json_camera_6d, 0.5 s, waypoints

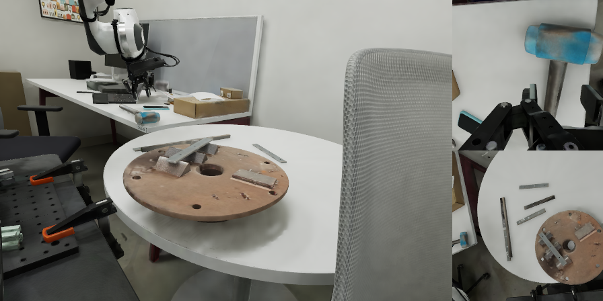R -368 -237 1106, -1 79 62, -72 42 -55, 48. Camera 298, 9 -94 -34
{"arm": {"position": [-0.368, -0.237, 1.106], "rotation": [0.689, 0.452, -0.567, -0.725, 0.421, -0.545], "gripper": 0.048}}

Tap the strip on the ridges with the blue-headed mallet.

{"arm": {"position": [-0.369, -0.242, 1.127], "rotation": [0.694, 0.448, -0.563, -0.720, 0.424, -0.549], "gripper": 0.048}}
